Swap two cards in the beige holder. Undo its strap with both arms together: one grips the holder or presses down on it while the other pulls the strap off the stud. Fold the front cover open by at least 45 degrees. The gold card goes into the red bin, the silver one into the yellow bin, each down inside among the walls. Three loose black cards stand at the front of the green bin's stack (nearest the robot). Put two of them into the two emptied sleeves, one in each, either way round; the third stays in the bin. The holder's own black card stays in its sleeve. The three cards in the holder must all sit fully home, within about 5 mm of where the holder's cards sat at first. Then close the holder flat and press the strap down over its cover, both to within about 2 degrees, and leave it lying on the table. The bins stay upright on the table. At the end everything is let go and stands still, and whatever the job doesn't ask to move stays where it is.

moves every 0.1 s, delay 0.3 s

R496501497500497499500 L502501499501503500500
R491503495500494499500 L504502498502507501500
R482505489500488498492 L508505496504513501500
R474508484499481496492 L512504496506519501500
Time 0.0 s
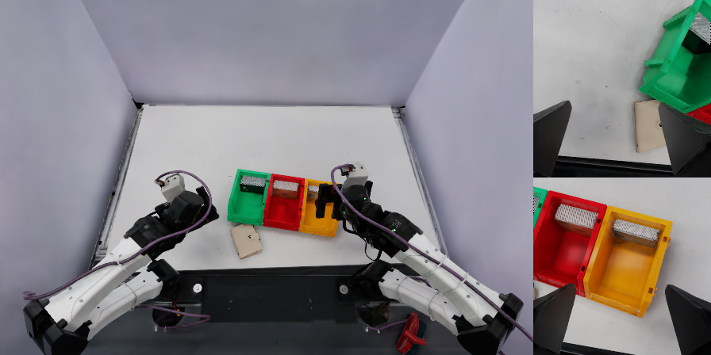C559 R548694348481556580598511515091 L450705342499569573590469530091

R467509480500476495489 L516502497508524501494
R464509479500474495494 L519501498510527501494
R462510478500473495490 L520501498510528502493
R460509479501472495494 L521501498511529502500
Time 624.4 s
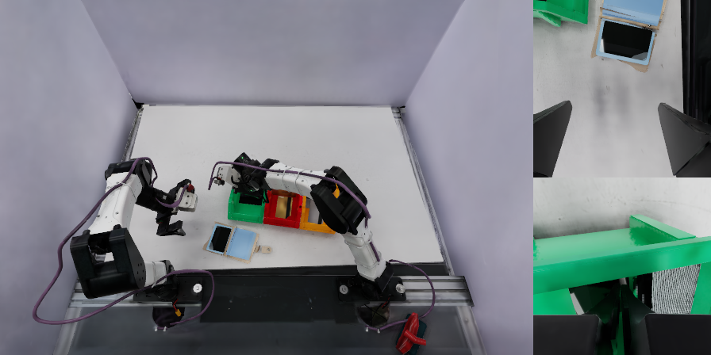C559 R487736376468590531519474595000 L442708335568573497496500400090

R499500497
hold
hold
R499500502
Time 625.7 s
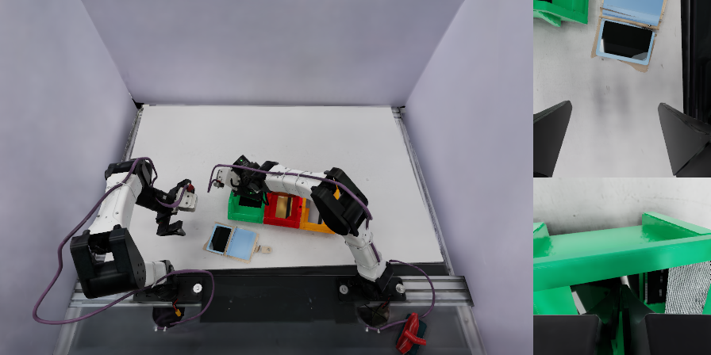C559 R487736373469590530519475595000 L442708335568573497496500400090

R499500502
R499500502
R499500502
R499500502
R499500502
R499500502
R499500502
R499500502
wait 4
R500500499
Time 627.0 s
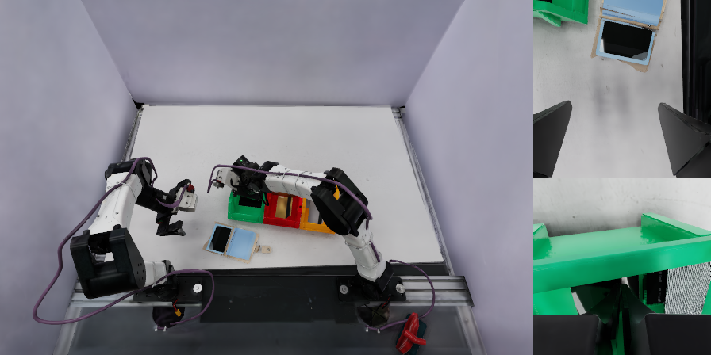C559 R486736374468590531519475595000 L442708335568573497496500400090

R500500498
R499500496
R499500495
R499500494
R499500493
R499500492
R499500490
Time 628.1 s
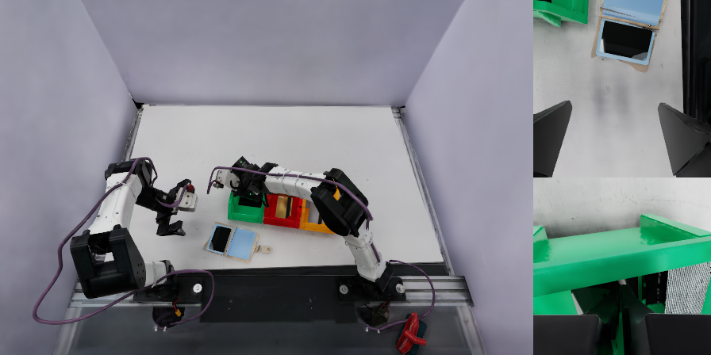C559 R486736374468589533520472594000 L442708335568573497496500400090

R498500488496499500500
R498500488496499500500
R498500488496499500500
R499500489496499500500
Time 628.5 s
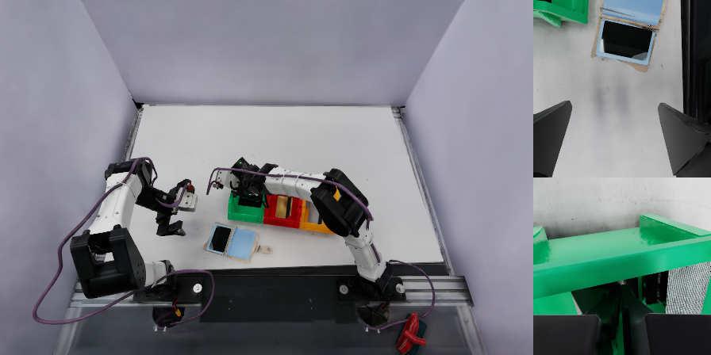C559 R486736374469589534520471594000 L442708335568573497496500400090

R500500490497499500500
R500500491497499499500
R501500493497499499500
R502500495
R503500497
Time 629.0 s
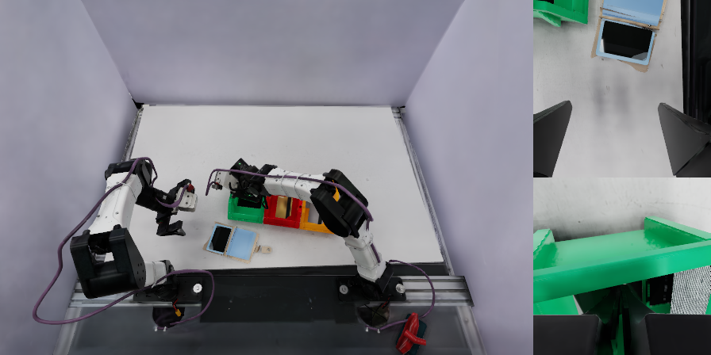C559 R485736372468589533520472594000 L442708335568573497496500400090

R502500498
hold
hold
R502500501
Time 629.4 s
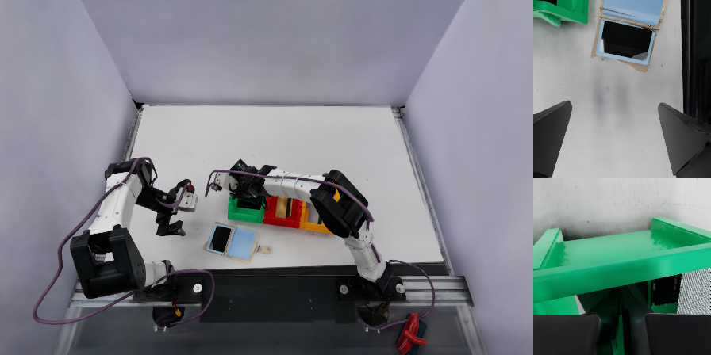C559 R485736371468589531519474595000 L442708335568573497496500400090

R501500502
R501500502
R501500502
R501500502
R501500502
R501499502
R501499502
R501500502
R500499503
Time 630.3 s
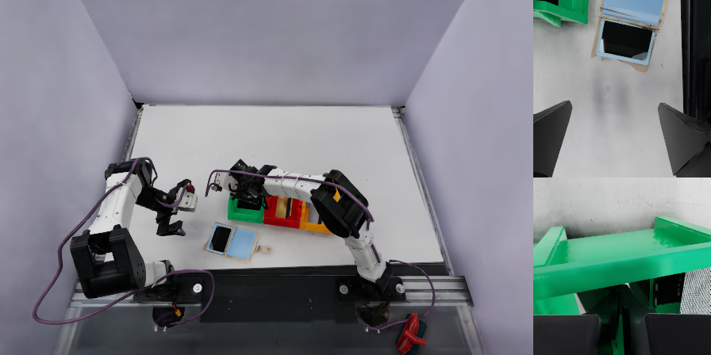C559 R485736370468590531519475595000 L442708335568573497496500400090

R500499503
R500498502
R500496503
R500494503
R499492503
R498491501498500502518
R496489500495500503518
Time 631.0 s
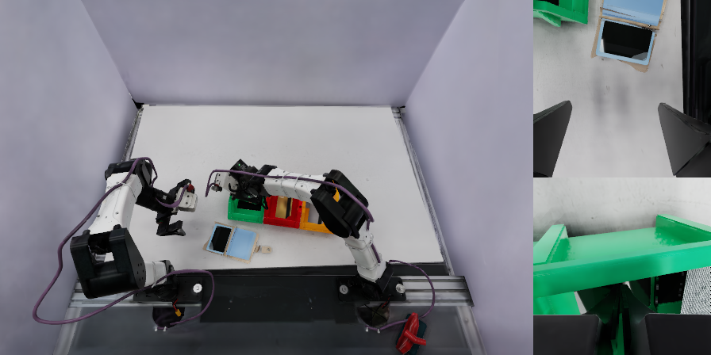C559 R486736370469590530519475595000 L442708335568573497496500400090

R493488497490500506540
R492489496488501507532
R491491499490502507523
R492495501491502507524
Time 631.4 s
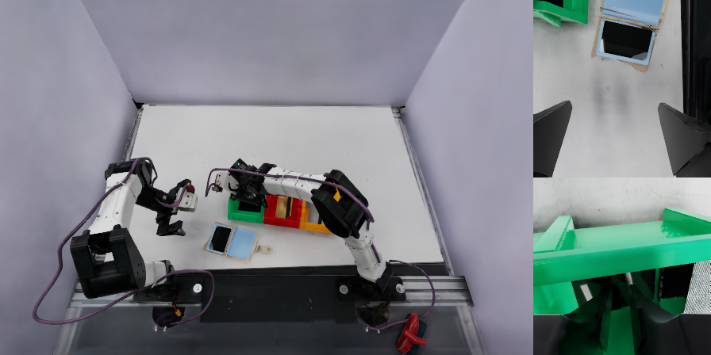C559 R486735367470592524517481597024 L442708335568573497496500400090

R492499501490502507520
R492504502493502506514
R493506505496502505500
R493507507499502504500
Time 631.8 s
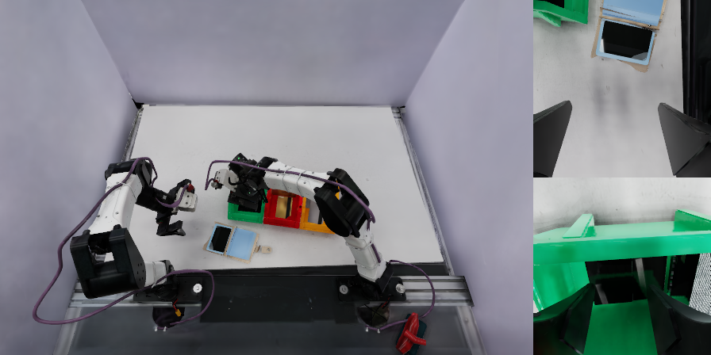C559 R485732365466593515518491598060 L442708335568573497496500400090

R493508508500501503500
R494507509501502503500
R494506510501502503500
R494504510502502503500
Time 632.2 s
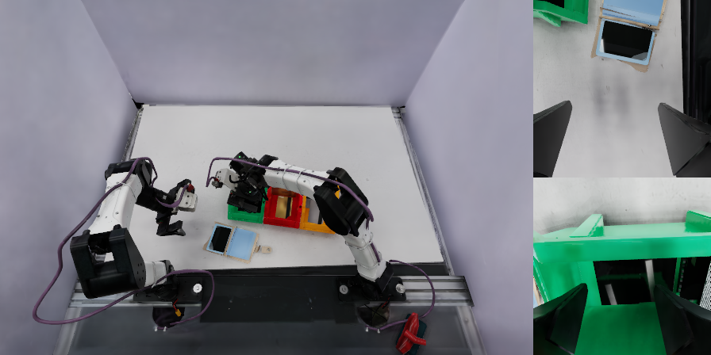C559 R485733363465593509518497598067 L442708335568573497496500400090

R493503510502502504500
R493503511502502504500
R494503511502502504500
R494502510502501503500
R494501509502501503500
R495500506
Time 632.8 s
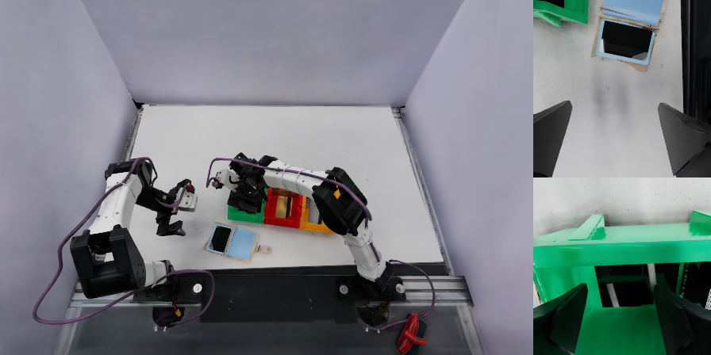C559 R485734363465593509519498598067 L442708335568573497496500400090

R495498504
R497497502
R498497501
R499497500
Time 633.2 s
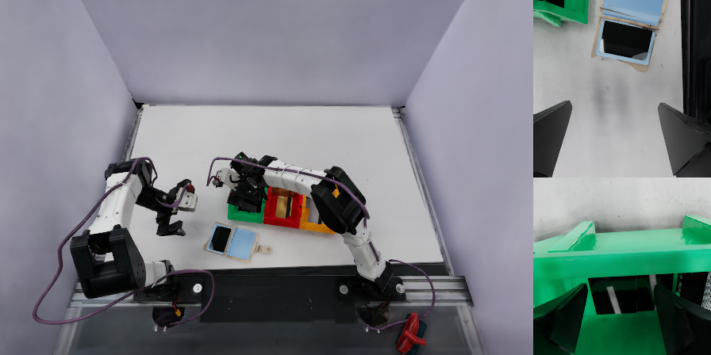C559 R484735366463592510520497598067 L442708335568573497496500400090

R500498500
hold
hold
hold
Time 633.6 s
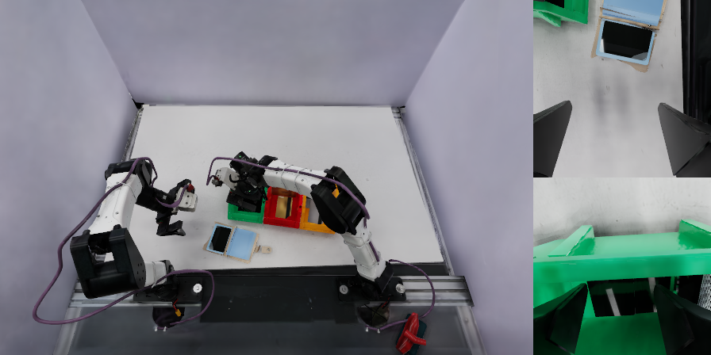C559 R484735366463592511520497598067 L442708335568573497496500400090

R500499498
R500499496
R500499494
R500500492
R500500492
R501500491
R501501491
R501502491
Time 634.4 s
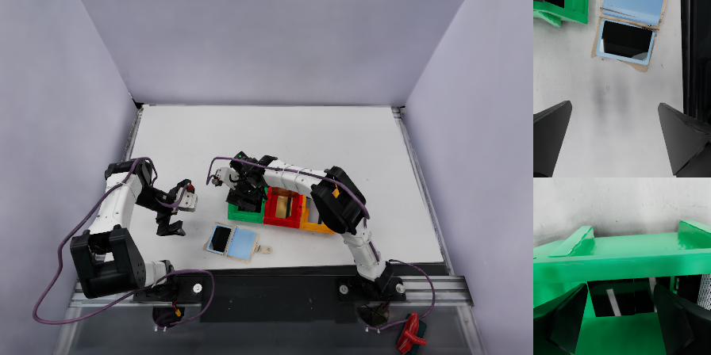C559 R484735366462592511520497598067 L442708335568573497496500400090

R501501491
R500501492
R500500492
R500500492
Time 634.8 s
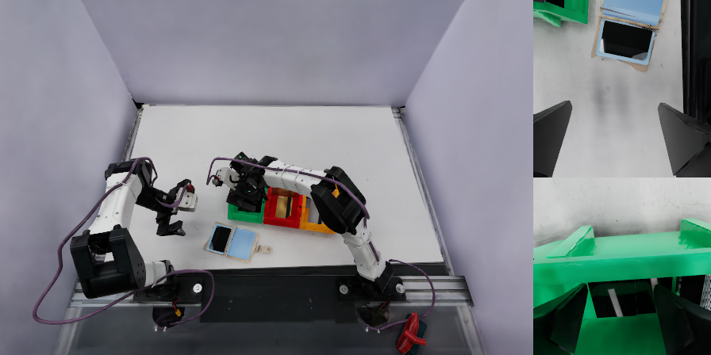C559 R484736366462592511521497598067 L442708335568573497496500400090

R500499492
R500500492
R500498493
R501498495
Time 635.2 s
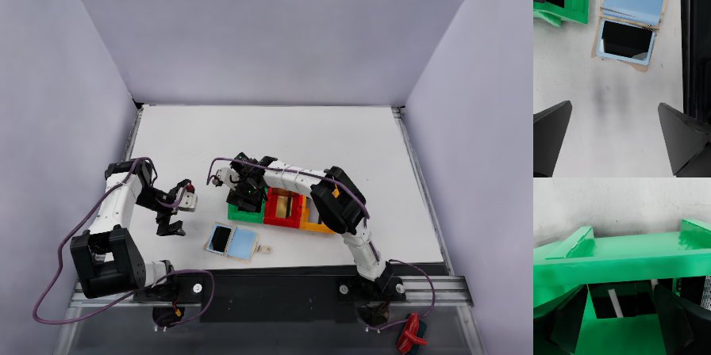C559 R484736366462592511521497598067 L442708335568573497496500400090

R502498497
R502498499
R502498501
R502498501
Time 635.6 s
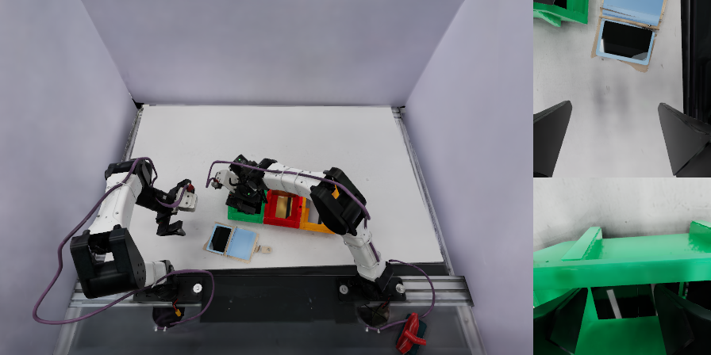C559 R483736363462592510520497598067 L442708335568573497496500400090

R502498501
R502498501
R501498501
R500498501
R500498501
hold
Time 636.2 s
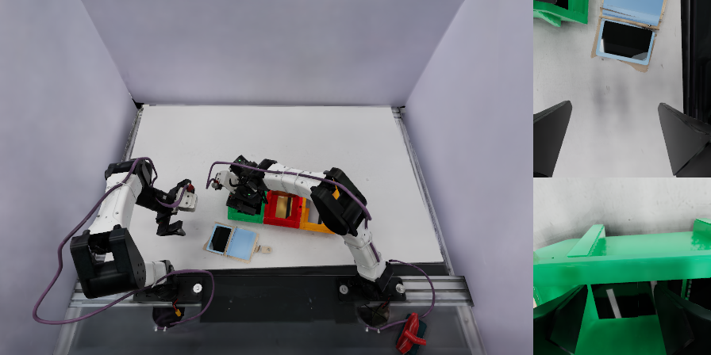C559 R484736363463592510520497598067 L442708335568573497496500400090

hold
hold
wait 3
R499499501
R499500501
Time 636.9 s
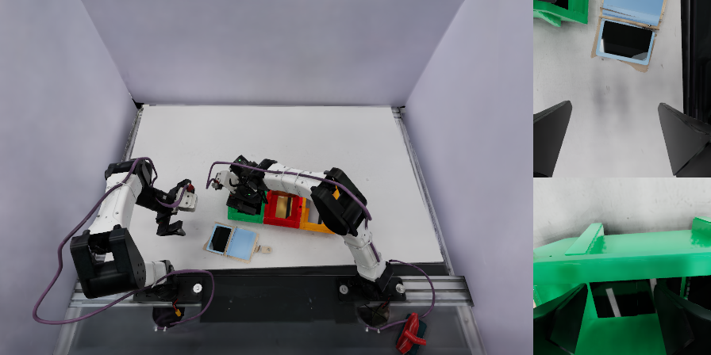C559 R484736363463592510520497598067 L442708335568573497496500400090

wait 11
R499501501
R499501501
R499501501
hold
hold
hold
hold
R501502500
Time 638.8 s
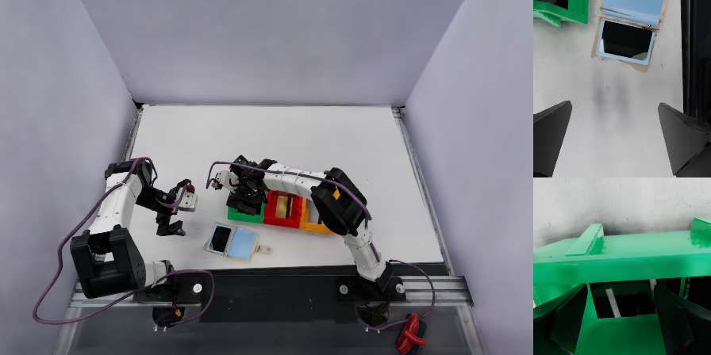C559 R484736363463592511520497598067 L442708335568573497496500400090

R501502500
hold
R501502500
R501502500
R501502500
hold
R501502500
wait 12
R500502499
R500503499
R500503499
R501503500
R501503499
R501502499
R501502499
hold
R501502499
hold
hold
hold
hold
hold
hold
R501501500
R501501501
R501501501500500500495
R501501502500500500495
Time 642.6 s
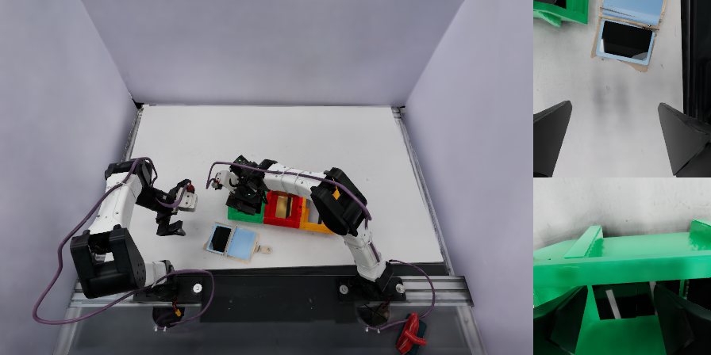C559 R483736364462592511520496598067 L442708335568573497496500400090

R501502502500500499493
R501501503
R501501503
R501501503
R501501503
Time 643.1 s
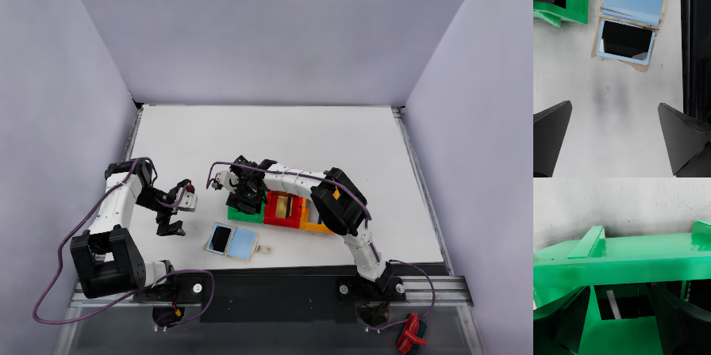C559 R483736363462592510520497598060 L442708335568573497496500400090

R501501503
R501501503
R501501503
R500501502
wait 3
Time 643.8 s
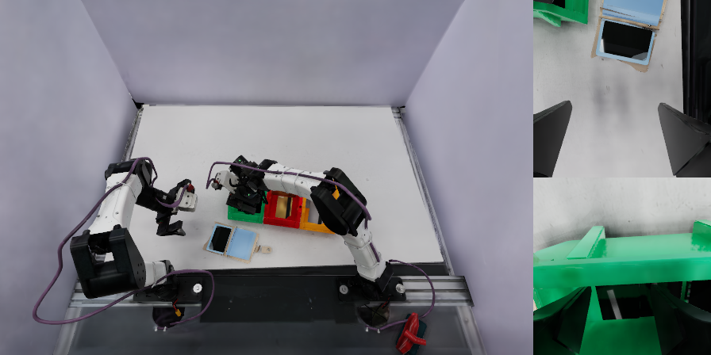C559 R483736363462592510520497598060 L442708335568573497496500400090

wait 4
R500500502
R500499502
hold
hold
hold
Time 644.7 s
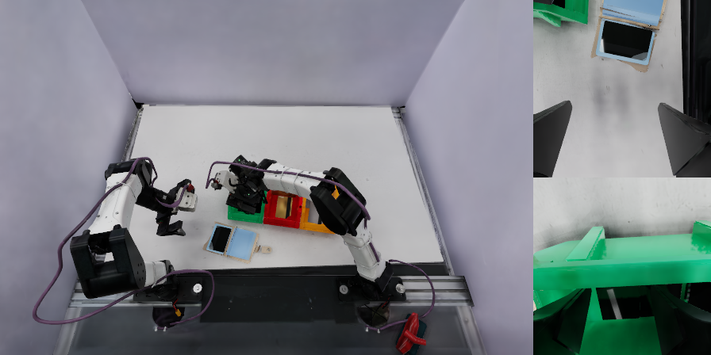C559 R483736363462592510520498598060 L442708335568573497496500400090

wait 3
R501499502
R501499502
R502499502
R502499502
R502498502
R502498502
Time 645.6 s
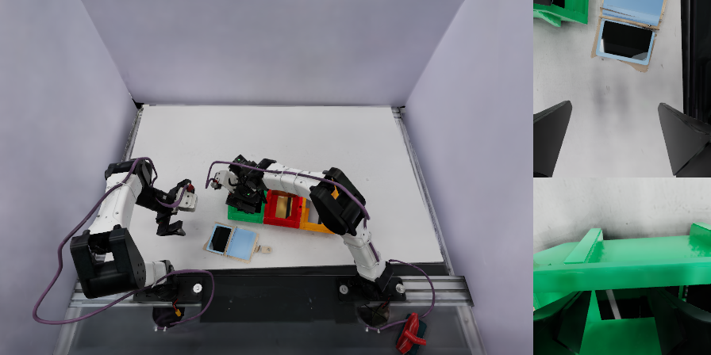C559 R483736364462592510520497598060 L442708335568573497496500400090

R502498502
R502499501
R502498500
R502499500
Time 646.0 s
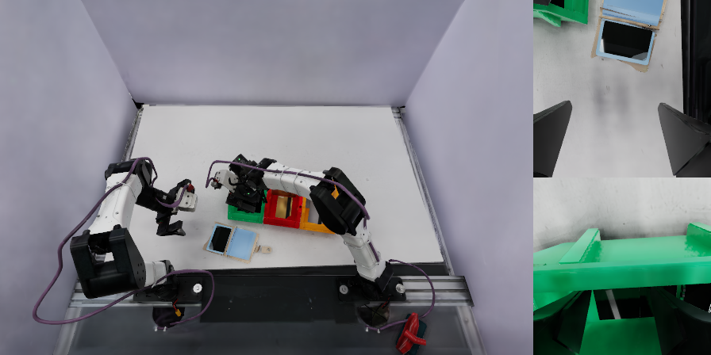C559 R483736365462592511520497598060 L442708335568573497496500400090

R502499499
R501499499
R501499499
R501499499
R501499499
R500499498
R500499498
R500499498
R500499498
R499499498
R499499498
R499499498
R499499498
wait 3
R500499500
R500498501
R501498502
R500498502
R499497503
